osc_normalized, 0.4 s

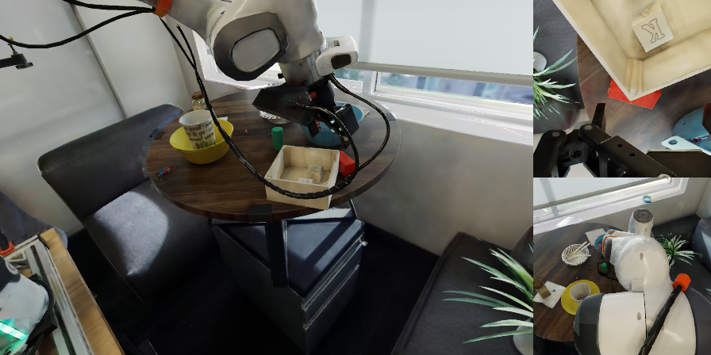R 661 -294 81, 30 -11 -95, 15 99 -7, 88. Camera 214 -579 393, 52 60 -61, 69 -71 -12

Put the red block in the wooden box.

[0.002, 0.001, 0.002, -0.010, 0.000, 0.000, -0.99]
